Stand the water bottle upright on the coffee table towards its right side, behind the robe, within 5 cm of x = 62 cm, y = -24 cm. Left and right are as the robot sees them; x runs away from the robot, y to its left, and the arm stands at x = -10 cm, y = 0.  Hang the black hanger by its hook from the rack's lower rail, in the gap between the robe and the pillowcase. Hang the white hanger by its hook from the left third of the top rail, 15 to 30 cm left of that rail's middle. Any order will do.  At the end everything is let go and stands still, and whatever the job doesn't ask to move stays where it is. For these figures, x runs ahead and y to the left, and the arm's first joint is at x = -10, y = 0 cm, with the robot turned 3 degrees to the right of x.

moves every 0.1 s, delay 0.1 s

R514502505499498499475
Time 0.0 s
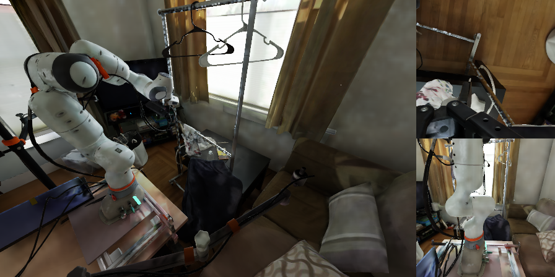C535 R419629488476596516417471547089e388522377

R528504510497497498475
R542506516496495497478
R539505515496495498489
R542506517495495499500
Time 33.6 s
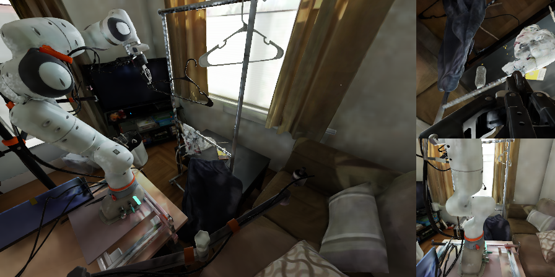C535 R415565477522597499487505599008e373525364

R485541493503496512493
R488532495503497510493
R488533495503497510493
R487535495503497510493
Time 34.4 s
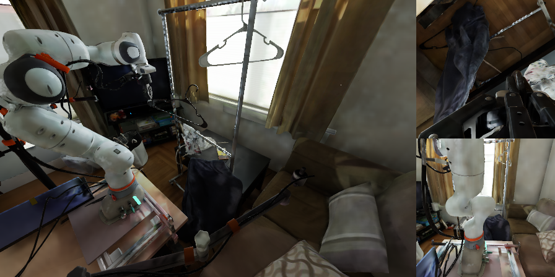C535 R412587470507600496484505599008e372526358

R489539498504497510493
R490531500504498508493
R493532501504498508493
R494534503504498507493
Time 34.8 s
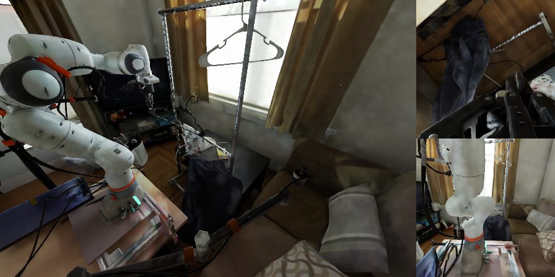C535 R411600467499600495483505598008e372526356

R496539503504498508493
R495531504504498506493
R499532507504498505493
R502534511504498505493
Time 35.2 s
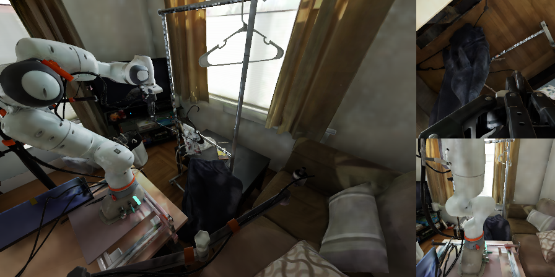C535 R412610464495600495482504598008e373526356

R504539513504499505493
R503531513503499504493
R506533514503499504493
R509534516503499503493
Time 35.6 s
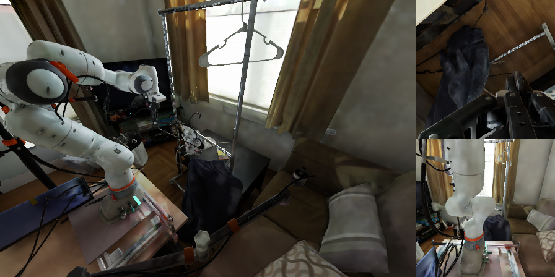C535 R414623464493600495481503598008e375525359

R512538517503499503493
R510530515503500502493
R512532515503500502493
R515534516503500502493
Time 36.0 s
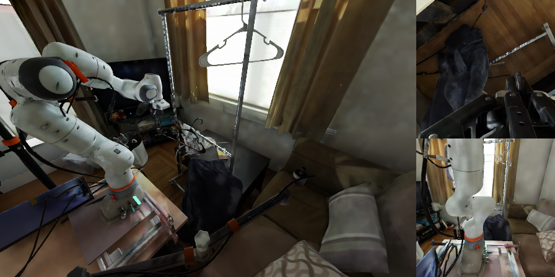C535 R418633465492600496481503598008e378524365

R518539516503500502493
R515531515
R517533516
R518535517
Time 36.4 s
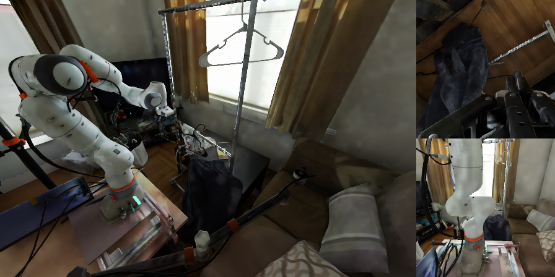C535 R422644466491600496481502598008e383522372

R521539517
R518532515
R518535515502499498493
R519537515502499496493
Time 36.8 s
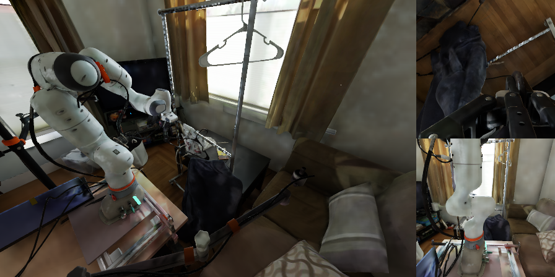C535 R426654467491600497481501598008e388522381

R520541515503499495493
R519546514503500493493
R519549514503501491493
R516548514503501490493
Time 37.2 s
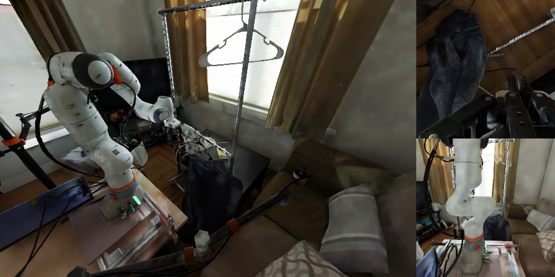C535 R432667468497600498479501598008e394523390

R513548515504502488493
R511549515505502486493
R510548514506502486493
R509546514506503487493
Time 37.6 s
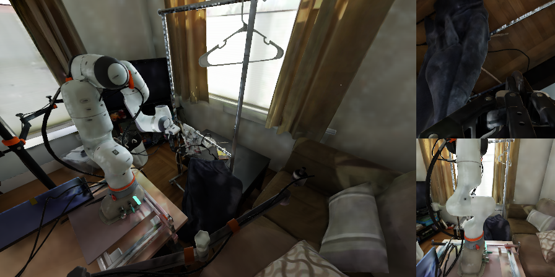C535 R435678469510599500478503598008e401526400

R506536514505503491493
R508535517505503490493
R510526521505502492493
R513529522505502489493
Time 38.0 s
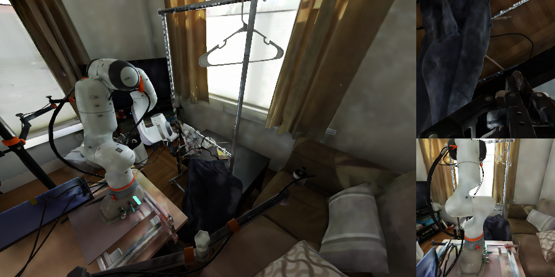C535 R437690467523597503478502598008e406531411

R517534522505502488493
R516530521504502489493
R519536522505502488493
R521539522505502487493
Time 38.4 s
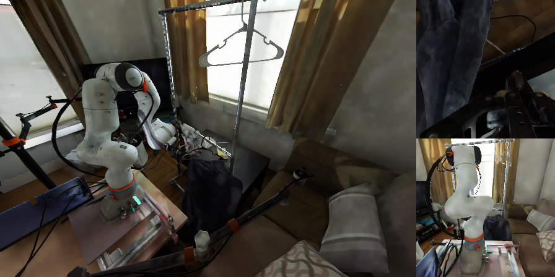C535 R440697468533594505479502598008e404537422

R525542521505501485493
R526542521505501484493
R524538521505501486493e527533527
R516528522505501491493
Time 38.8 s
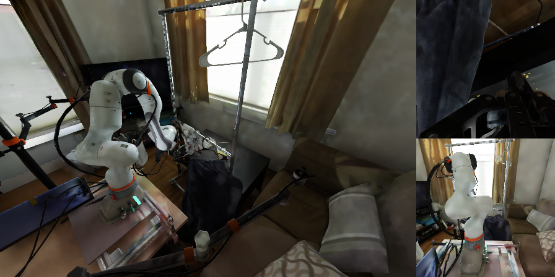C535 R446707469547588508479503598008e405545431

R515522520505502494493
R516517518504502494493
R515515517504502494493
R511515516504501495493e534516500
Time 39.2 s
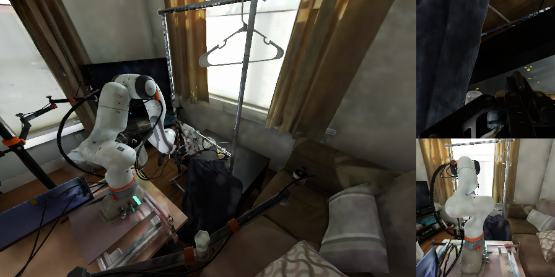C535 R449712471553584509479503598008e413549433

R509514516504501496493e533516499
R508514515504501497493
R509513514504502497493
R508513514504502496493
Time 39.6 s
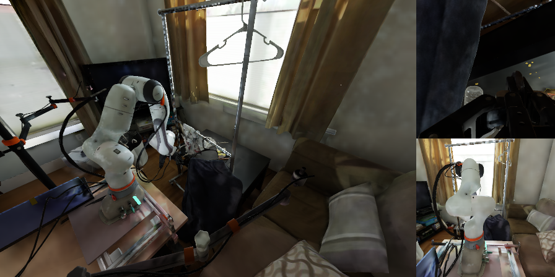C535 R452715471556582510479503598008e421552432

R506511514504502497493
R503509514503502499493
R503507513503502500493
R503505513503501500493
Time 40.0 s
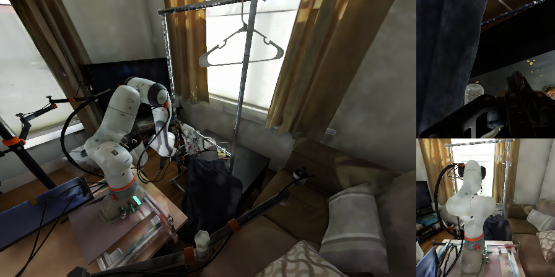C535 R452717472558581510480502598008e424554432

R503504513503501499493
R502504512
R501504511
R501504507
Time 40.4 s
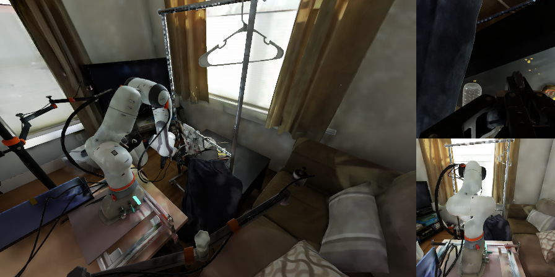C535 R453717474558580511480501598008e425555432

R501503503
hold
hold
hold
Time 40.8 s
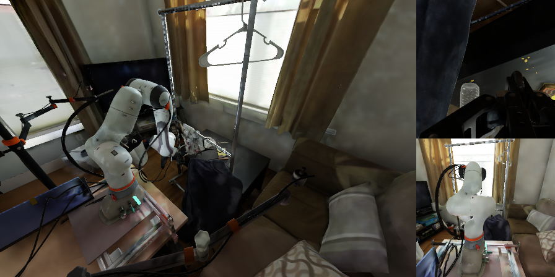C535 R453718475559580512480500598008e426556433

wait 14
R499499499500500501529
R499499500500500501529
R499499500500500501527
R501498500500500500518
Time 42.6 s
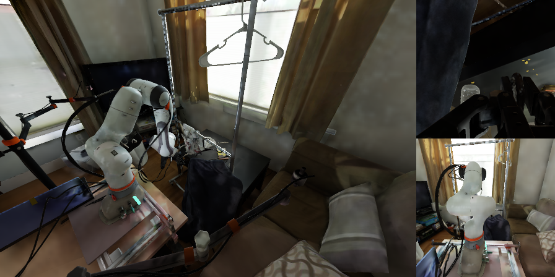C535 R453718475558581512480500598028e426556433

R502498500500500499508
R501498500
R501498501
R501498501
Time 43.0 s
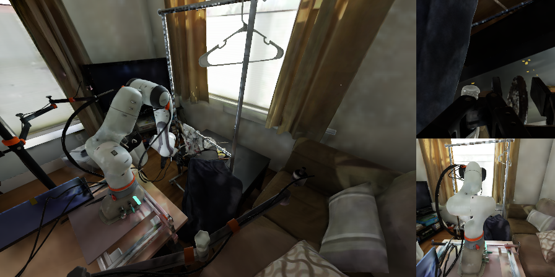C535 R453718475558581512481500598036e426556433

R501498501
R501498501
R501498501
R501498500
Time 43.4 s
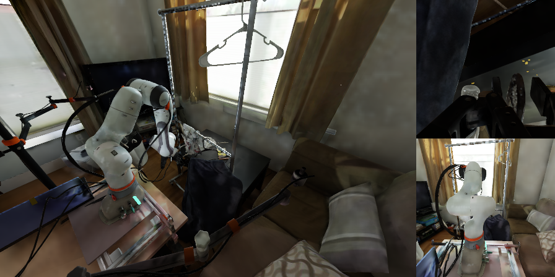C535 R453718475558581512481500598036e426556433

R501498500
hold
hold
hold
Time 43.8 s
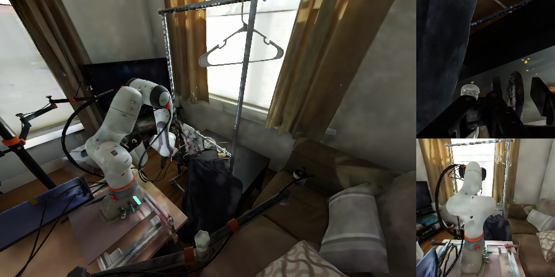C535 R453718475558581512481500598036e426556433

hold
hold
hold
hold
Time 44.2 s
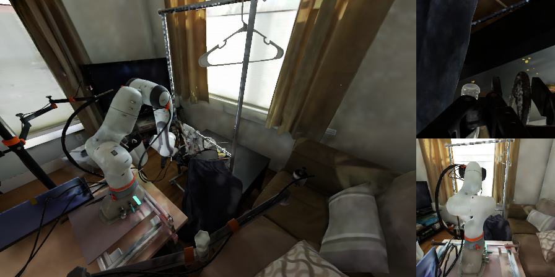C535 R453718475558580512481500598036e426556433

hold
hold
hold
hold
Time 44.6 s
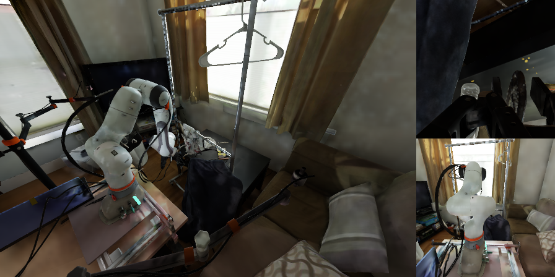C535 R453718475559580512480500598036e425554432

hold
R490479498499500502500
R480458496499500504500
R472438495498499507500
R469424494498498509500e467436444
R475416494498498512500e463434432
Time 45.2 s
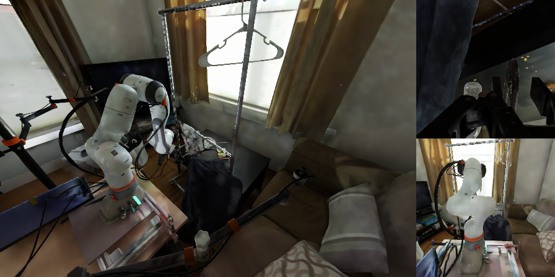C535 R448709475556582510482500598036e421548427

R482413492497498515500
R491417491497498517500
R498436493498497514500
R499436495499496515500
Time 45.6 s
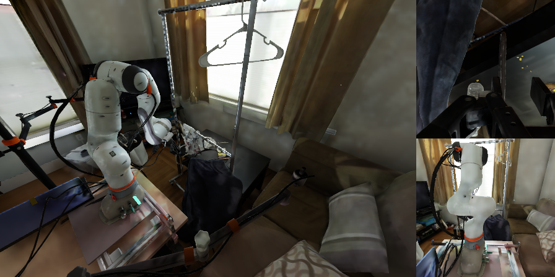C535 R443684474543590506484501599036e409531409

R498434495498496517500
R498426497498496520500e440478438
R502415496499496519500e435482431
R503427496501495514500e446487442
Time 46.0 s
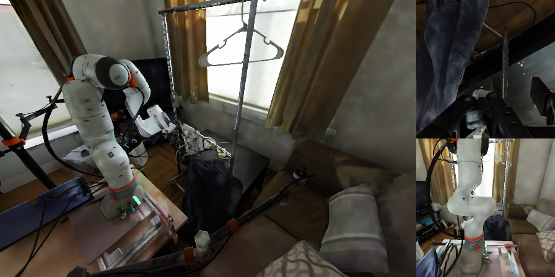C535 R442672472532595502485503599036e400525396

R504420492501495513500e447490437
R504415487501494510520e450495433
R507413483501494507520
R512415480502494503517
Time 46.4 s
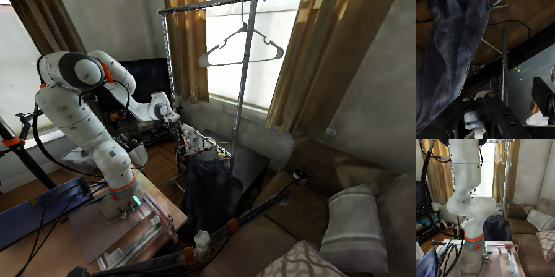C535 R443651469519598502483502599044e386522381

R516418479502495501507
R519421477502495498500
R521423475502496496500
R522424474503496494500
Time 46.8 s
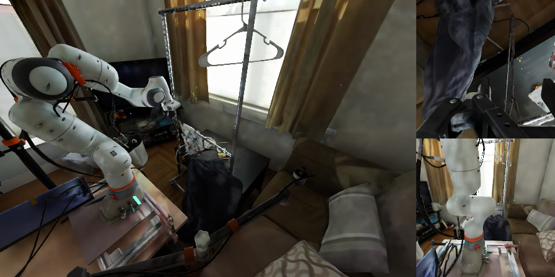C535 R448626460519598503480500598056e374525362

R524424473503496493500
R527423470502496492500
R530422468501496491500
R532422467501497491500
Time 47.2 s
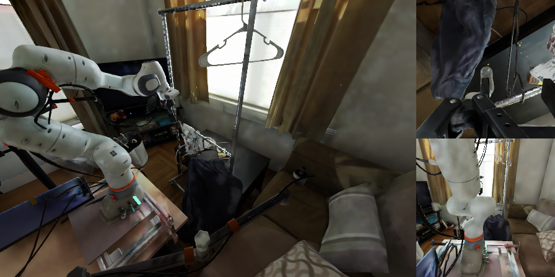C535 R451608453523597507478498598056e366530352

R532422467501497491500
R533422467500497491500
R533422467500497490500
R534422467499497490500
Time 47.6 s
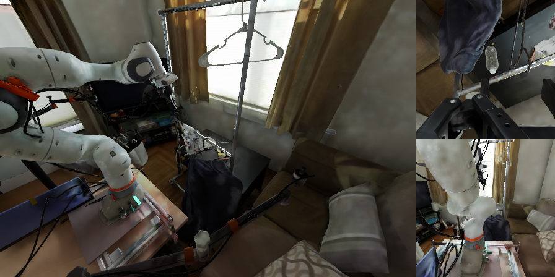C535 R457585443530595511476497597056e360535344

R534422466499498491500
R534422466499498491500
R534421466499498491500e498496511
R535421466499498491500e500493513
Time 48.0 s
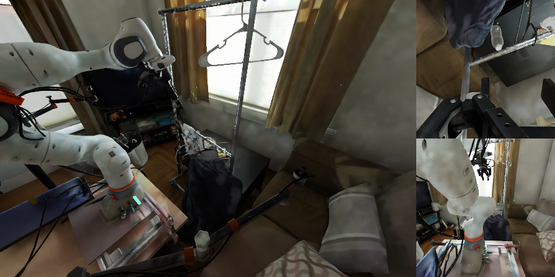C535 R463565433537592514473496596056e357538341

R535421465499498491500
R536420467498499491500
R537419470498499492500
R531440480497499494500
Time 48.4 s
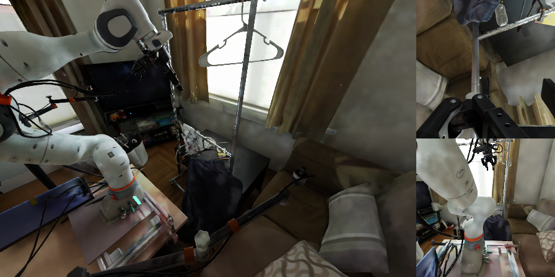C535 R468544423544588517471496596056e357538342

R535439488496500495500
R540436493496500496500
R547426499495501497500
R542441501495501498500
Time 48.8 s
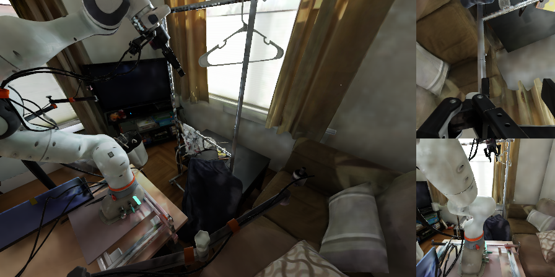C535 R472530420547586519470496595056e360535344

R544439506495501499500
R536457506496501499500
R530468505496501499500
R523480503497500499500
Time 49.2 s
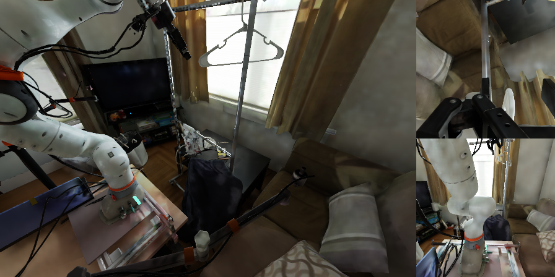C535 R480516421548586517471497596056e368529352

R517487501497500499500
R515489500
R513490499
R513491499
